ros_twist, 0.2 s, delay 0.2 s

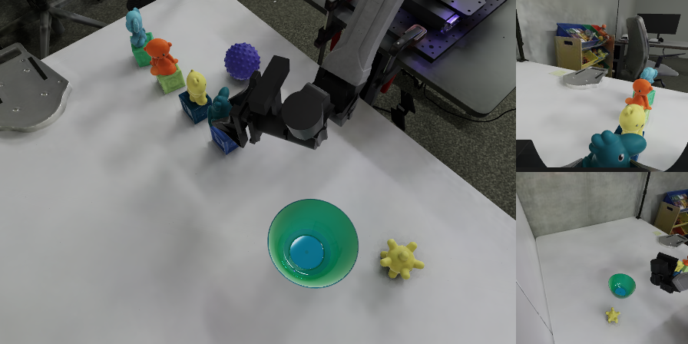R 557 -73 111, 39 -92 -9, -92 -39 5, 46. Camera 756 258 627, -29 -34 -89, -75 66 -1

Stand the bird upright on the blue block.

twist: {linear: {x: -0.004, y: -0.001, z: -0.009}, angular: {x: 0.00, y: 0.01, z: 0.01}}
gripper: {position: 0.041}
